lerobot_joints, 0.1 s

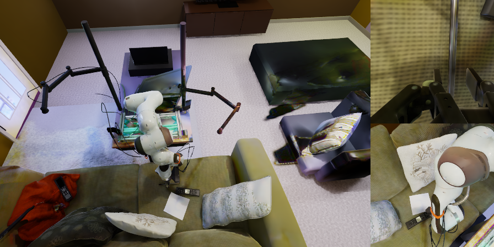R joints 10 74 9 -126 23 202 81, 339 97 27, 0 0 -100, 100 0 0, 35. Camera 905 190 1648, -58 5 -81, 9 100 0
{"j1.pos": 9.6, "j2.pos": 74.0, "j3.pos": 8.6, "j4.pos": -126.1, "j5.pos": 22.8, "j6.pos": 201.6, "j7.pos": 80.5, "grip.pos": 39}

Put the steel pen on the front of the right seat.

{"j1.pos": 9.8, "j2.pos": 75.7, "j3.pos": 8.0, "j4.pos": -124.1, "j5.pos": 21.7, "j6.pos": 201.2, "j7.pos": 79.3, "grip.pos": 39}
